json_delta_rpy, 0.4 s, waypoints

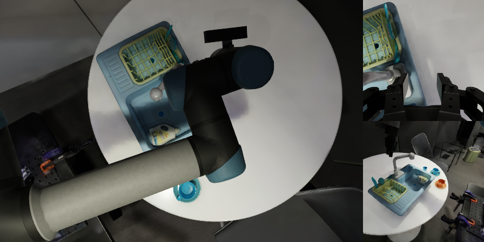R 765 38 241, 3 34 -94, 91 -40 -12, 38. Camera 583 -101 995, 3 6 -100, 84 -54 -1

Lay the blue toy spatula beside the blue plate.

{"arm": {"position": {"x": -20.1, "y": 119.1, "z": -0.5}, "rotation": {"roll": 8.6, "pitch": 2.0, "yaw": -9.9}, "grip": 0.36}}
